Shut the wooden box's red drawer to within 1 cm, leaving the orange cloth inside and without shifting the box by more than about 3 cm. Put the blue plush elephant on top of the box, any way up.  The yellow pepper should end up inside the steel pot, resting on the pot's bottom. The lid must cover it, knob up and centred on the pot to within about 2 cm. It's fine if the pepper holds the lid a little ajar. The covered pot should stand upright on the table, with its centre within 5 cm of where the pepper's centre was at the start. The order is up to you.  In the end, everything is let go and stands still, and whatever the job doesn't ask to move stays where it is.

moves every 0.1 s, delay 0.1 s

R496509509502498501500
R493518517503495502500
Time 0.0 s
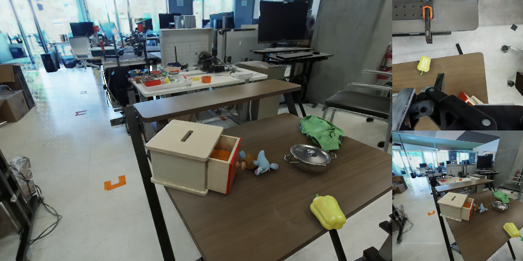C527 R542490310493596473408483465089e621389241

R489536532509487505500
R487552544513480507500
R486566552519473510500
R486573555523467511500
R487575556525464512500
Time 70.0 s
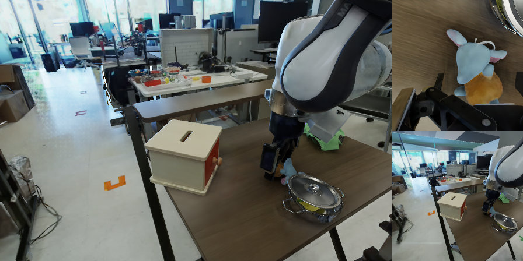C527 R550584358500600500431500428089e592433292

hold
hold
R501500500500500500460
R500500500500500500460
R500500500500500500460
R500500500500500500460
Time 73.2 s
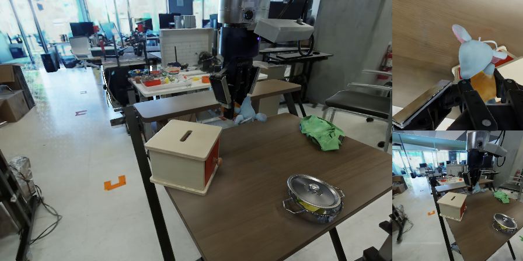C527 R516542357497600500430498428032e589420280

R419527523
R441534520
R461539516
R481537511
R493531507
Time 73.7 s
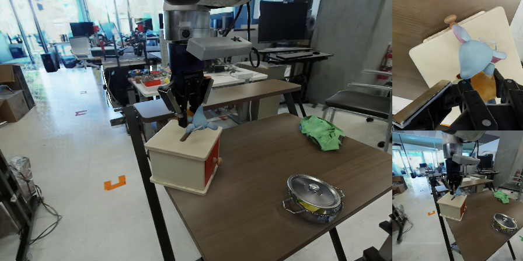C527 R493551361498600499430498428032e577440284

R496520505
R496510504
R496505505
R497504504
R497505503
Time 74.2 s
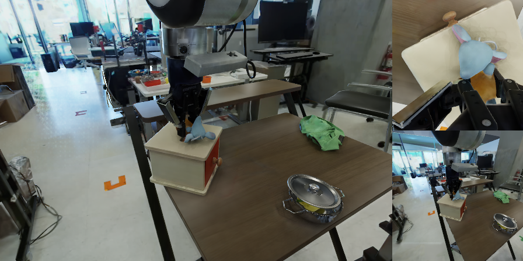C527 R493555361498600499430498429032e575445285

R498506503
R498505502
R497503502
R497500502
R498499501
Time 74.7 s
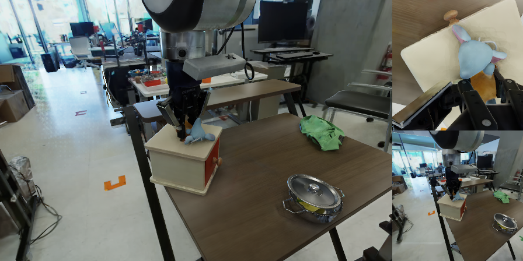C527 R492557362500600499430499428032e575448286

hold
hold
hold
hold
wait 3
R501499499500500500531
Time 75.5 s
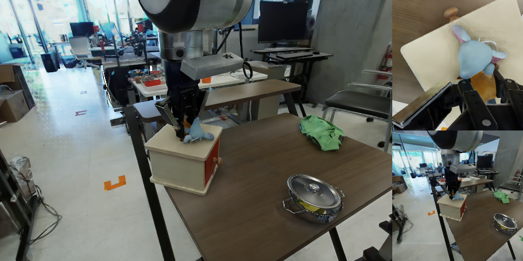C527 R492556362500600500431500428032e574449285

R501499499500500500531
R501499499500500500531
R501499499500500500522
R501499499500500500513
hold
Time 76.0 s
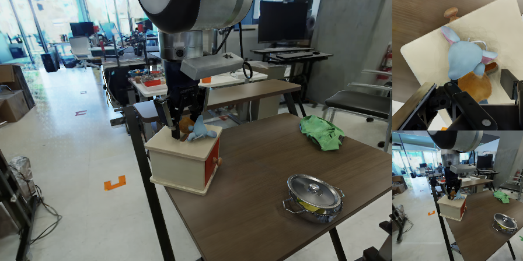C527 R492556362500600500431500428060e574449285

hold
hold
hold
hold
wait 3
R502491498
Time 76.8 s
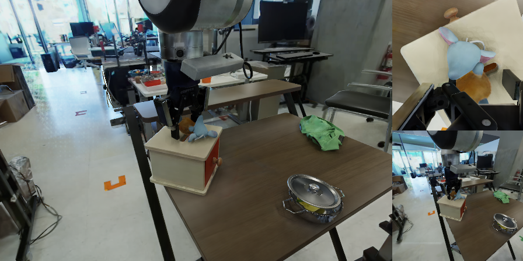C527 R492557362500600499431500428062e574448285

R504482496
R503465497
R503452497
R507445493
R512444488
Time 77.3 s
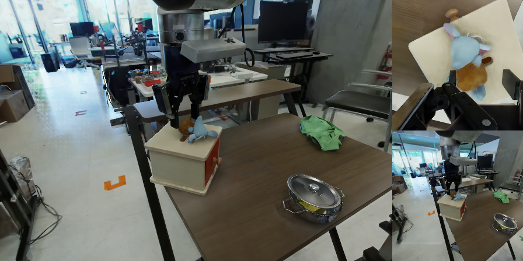C527 R492547362500600500431500428062e576442284

R515457484
R517469482
R515482484
R512489487
R507495492
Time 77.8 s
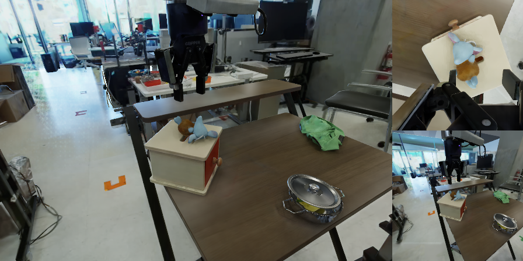C527 R496532359500600500430500428062e580429280

R503498496
hold
hold
R498501501
R497500501
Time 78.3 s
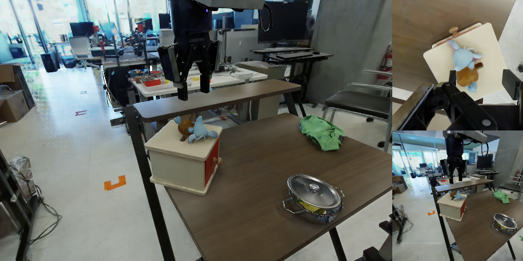C527 R498531357501600500430500428062e581427279

R497500501
R497500501
R497500501
R497500501
R497500501
R498500501
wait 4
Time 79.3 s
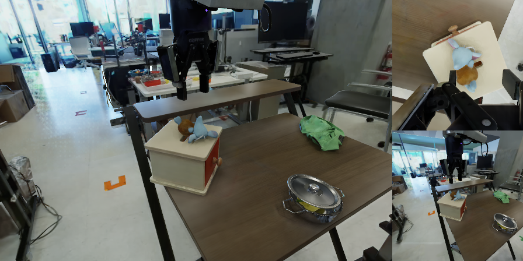C527 R498531357500600500430500428062e581427279

hold
hold
hold
hold
hold
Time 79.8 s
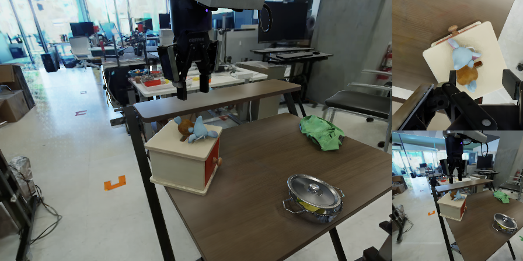C527 R498531357500600500430500428062e581427279

hold
hold
hold
hold
hold
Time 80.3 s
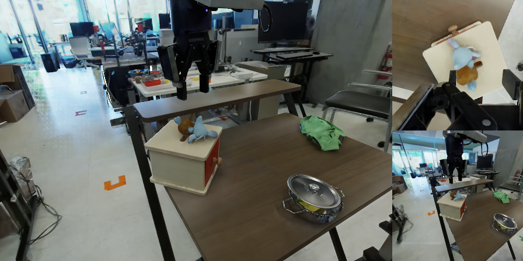C527 R498531357500600500430500428062e581427279

done
